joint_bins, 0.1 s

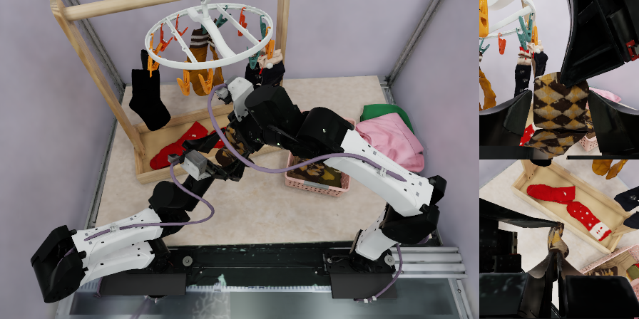R joints 61 92 112 -55 12 4, 234 43 368, 56 61 -56, 75 -66 3, 5. L joints -54 54 22 60 -10 6, 228 58 344, 67 -59 46, -66 -75 0, 84. Camera -158 16 955, 48 4 -88, 0 -100 -4

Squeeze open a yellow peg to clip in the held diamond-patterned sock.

128 128 128 128 128 128 0 128 135 127 136 129 128 249
